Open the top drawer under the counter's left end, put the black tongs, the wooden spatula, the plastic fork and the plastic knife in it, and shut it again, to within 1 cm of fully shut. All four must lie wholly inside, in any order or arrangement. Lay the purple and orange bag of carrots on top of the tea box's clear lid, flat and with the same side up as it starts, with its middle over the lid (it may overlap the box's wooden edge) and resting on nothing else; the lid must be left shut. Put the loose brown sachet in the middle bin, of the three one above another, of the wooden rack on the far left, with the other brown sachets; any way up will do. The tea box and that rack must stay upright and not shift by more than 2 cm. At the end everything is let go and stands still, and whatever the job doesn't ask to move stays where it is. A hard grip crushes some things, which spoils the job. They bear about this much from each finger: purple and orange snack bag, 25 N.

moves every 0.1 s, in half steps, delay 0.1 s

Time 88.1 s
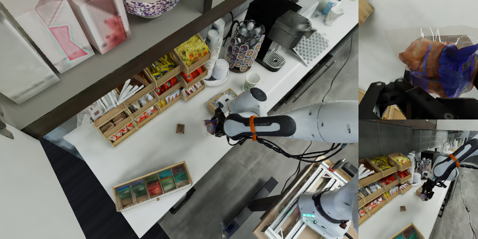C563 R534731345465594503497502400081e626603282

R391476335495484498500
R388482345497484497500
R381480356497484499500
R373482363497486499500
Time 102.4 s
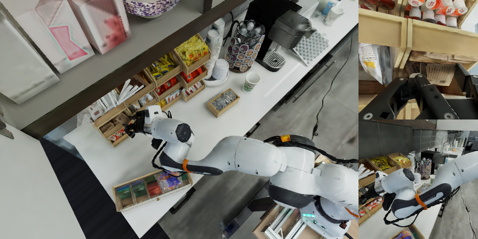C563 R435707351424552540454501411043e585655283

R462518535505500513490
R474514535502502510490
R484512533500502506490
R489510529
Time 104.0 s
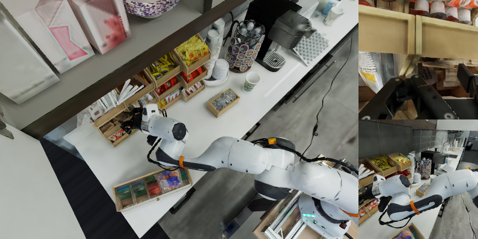C563 R430711358422546541453500412051e584674289

R512500491
R521500488
R531500485
R537498480
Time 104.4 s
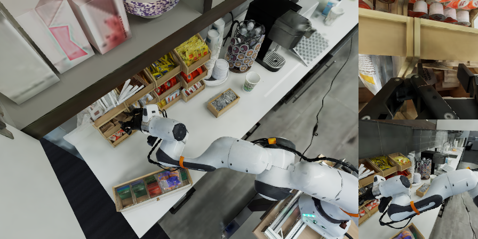C563 R431711357421546541453499412051e584672289

R537498480501500497467
R535496479501500497467
R525492482501498497469
R517490488501498497474
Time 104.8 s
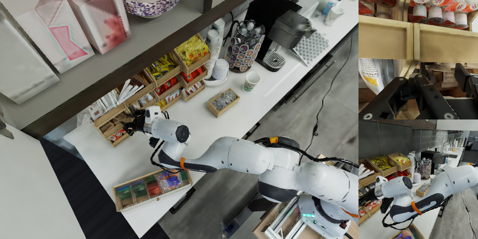C563 R433712355421546541453499412043e584666287

R506488494503498497475
R497488499503498497475
R490488502
R484488504
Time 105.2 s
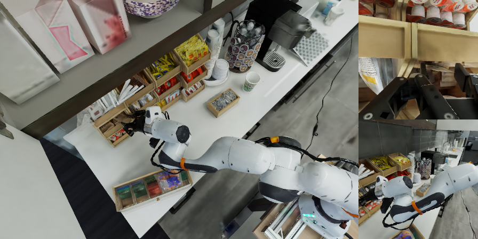C563 R433711355422547541453498412043e584665287

R482490509
R483494512
R489504517
R495512521
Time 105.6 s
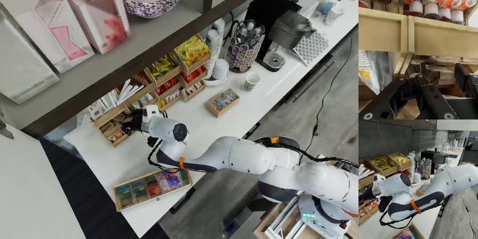C563 R431710355422548540454498411043e584668288

R497512516
R498508511
R498502505
R496496501
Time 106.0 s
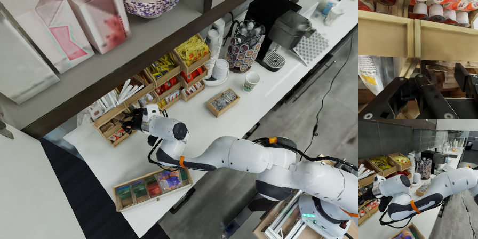C563 R431712357422547541453499412043e584671289

R498496501
hold
hold
hold
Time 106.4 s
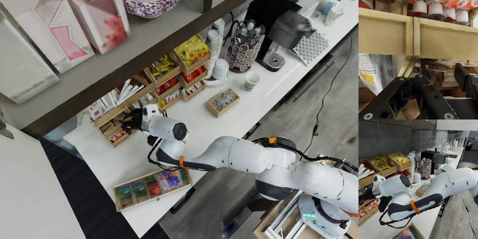C563 R431711357422547541454499411043e584672289

hold
hold
hold
hold
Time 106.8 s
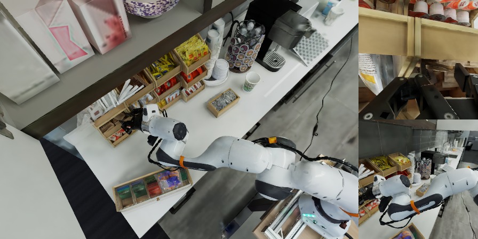C563 R431711357422547541454500411043e584672289

hold
hold
R499498498500502500514
R499498498500502500508
R499498496498500501508
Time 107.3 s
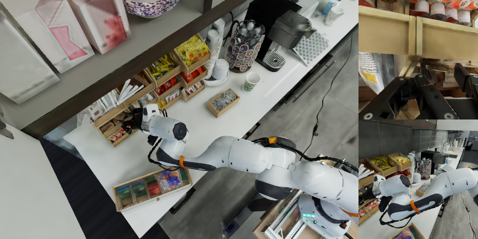C563 R431711358422547541454501411049e584672289

R498500494
R499502496
hold
hold
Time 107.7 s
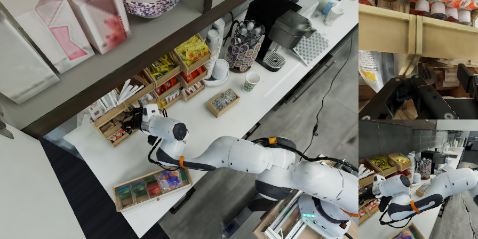C563 R431711357422547541454501411050e584672289

hold
hold
hold
R501498504
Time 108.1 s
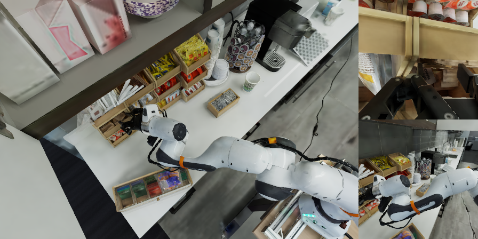C563 R431711357421547541454500411050e584672289

hold
hold
hold
hold
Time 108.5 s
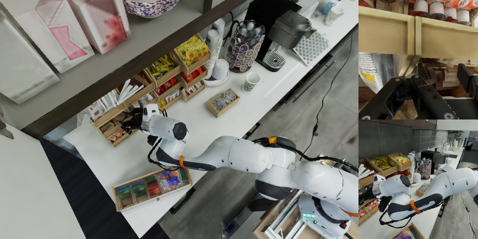C563 R431711357421547541454499411050e584670289

hold
R514496493501500497500
R531490485498502494500
R557478471496502489537
R582466455495502485537
R600458447493502481534
R615468441492502477525
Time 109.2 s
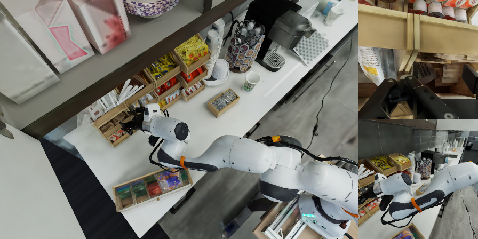C563 R434702353422548540453499411077e585656285

R621502452490504474515
R620532462491504476506
R599538479495504481500
R572520488498502488500
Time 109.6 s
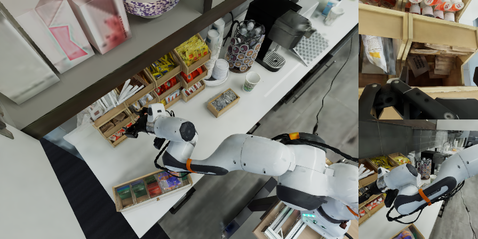C563 R443703348427556539452498412087e588642281

R551504494
R537494497
R529492498
R525490497
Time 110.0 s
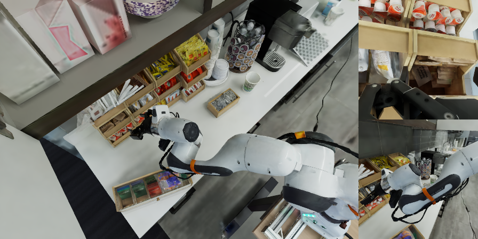C563 R447704348428558539452499412087e590637279

R523496498
R521506499
R517514500
R509516501
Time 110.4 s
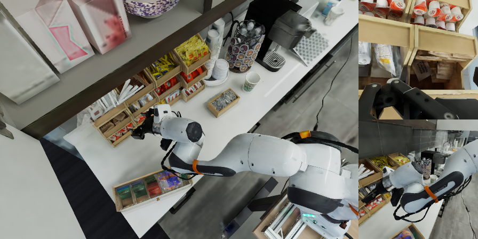C563 R449702347428558539452500412087e591635279

R503512501
R499506503
R494500502
R494498502
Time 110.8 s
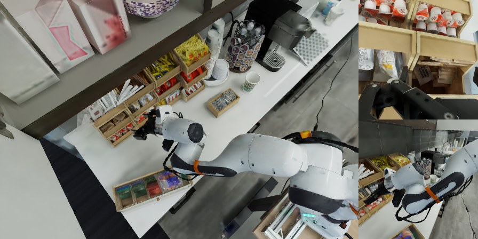C563 R451704347429559539452500412087e591634278

R492498503
R494498502
R494498502
R494498502
R494498502
R494498502
R494500502
R496502501
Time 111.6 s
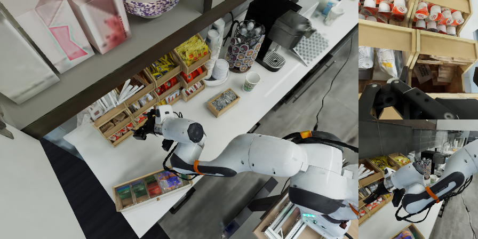C563 R450703347429558539452500412087e591634278

R496504501
R497506503
R497506503
R499506503
R499504503
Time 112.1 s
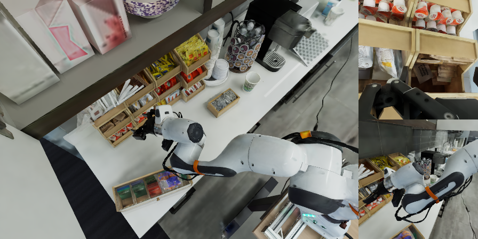C563 R450703347429558539452500412087e591634278

hold
hold
hold
hold
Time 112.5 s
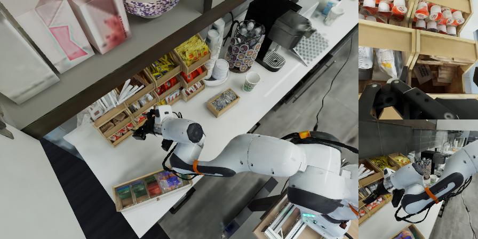C563 R450703347429558539452500412087e591635279

hold
hold
hold
hold
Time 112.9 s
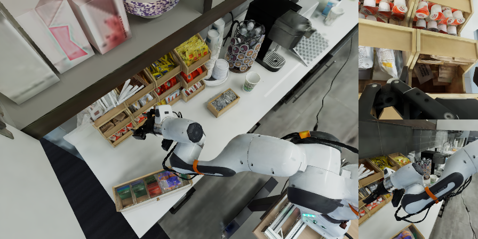C563 R450703348429558539452500412087e591635279

done
